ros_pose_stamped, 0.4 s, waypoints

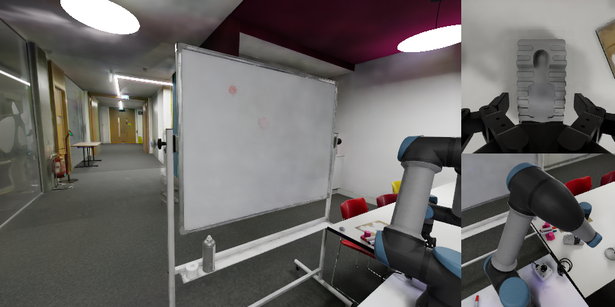R 203 -512 40, 0 0 -100, 83 -56 0, 83. Camera -96 881 654, 86 -49 -13, -49 -87 3
pose: {position: {x: 0.2030, y: -0.5117, z: 0.0405}, orientation: {x: 0.883, y: 0.469, z: 0.000, w: 0.001}}
gripper: {position: 0.0834}

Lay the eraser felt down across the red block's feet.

pose: {position: {x: 0.2037, y: -0.5103, z: 0.0386}, orientation: {x: 0.883, y: 0.469, z: 0.000, w: -0.001}}
gripper: {position: 0.0435}
